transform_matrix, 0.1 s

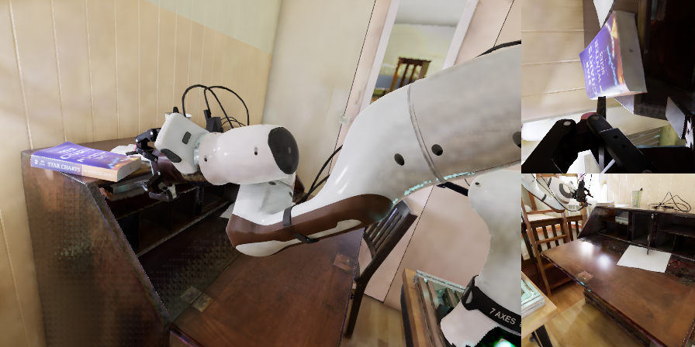R 761 222 297, 93 -9 -37, -37 2 -93, 60. Camera 353 589 505, 32 -89 -33, -90 -39 17
matrix: -0.093 -0.367 0.926 0.761 -0.996 0.018 -0.093 0.222 0.017 -0.930 -0.367 0.297; gripper: 0.060

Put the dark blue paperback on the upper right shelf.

matrix: -0.086 -0.365 0.927 0.784 -0.996 0.026 -0.082 0.222 0.006 -0.931 -0.366 0.277; gripper: 0.061
